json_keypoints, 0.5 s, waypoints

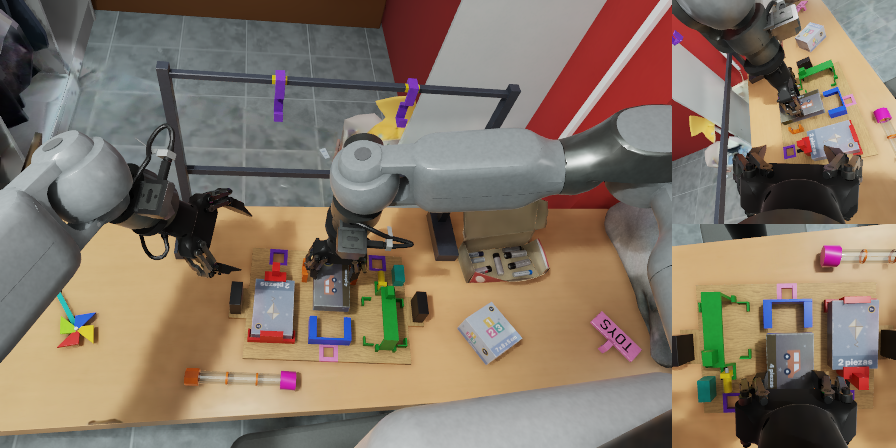R 415 57 55, 0 0 -100, 16 99 0, 63. L 426 217 191, 14 -63 -76, -88 26 -38, 87. Camera 15 232 873, 53 -20 -83, -16 -98 14
{"right": {"points": [415.3, 57.0, 174.8, 408.9, 16.1, 54.8, 422.0, 97.7, 54.7]}, "left": {"points": [408.8, 292.5, 282.8, 378.5, 230.7, 170.8, 473.5, 202.5, 212.1]}}

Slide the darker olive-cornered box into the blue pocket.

{"right": {"points": [410.9, 56.7, 163.0, 409.1, 18.9, 43.0, 419.8, 93.8, 43.1]}, "left": {"points": [409.0, 292.6, 282.8, 377.8, 230.9, 170.6, 474.3, 202.3, 212.4]}}
